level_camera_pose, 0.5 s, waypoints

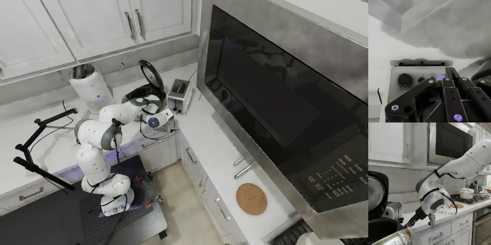R -135 1074 863, 17 68 71, -97 -1 24, 0. Camera 1136, 0 81 59, 100 1 0
R466769466517568571403499524000

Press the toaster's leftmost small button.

R468771473520565573403500526000
